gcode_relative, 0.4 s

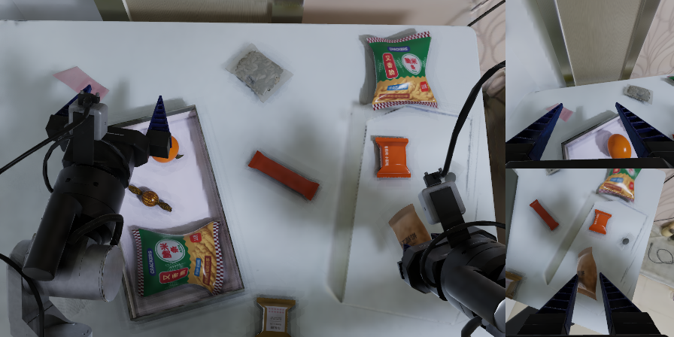R 332 -194 81, 44 16 -88, 34 -94 0, 41. L 534 232 107, 95 -12 -28, -13 -99 -3, 103. Camera 189 38 913, 28 0 -96, 2 -100 0

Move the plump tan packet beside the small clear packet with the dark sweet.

T1 G91 G1 X1.7 Y-35.4 Z-24.1 A-0.1 B-0.1 C1.8 S34.0
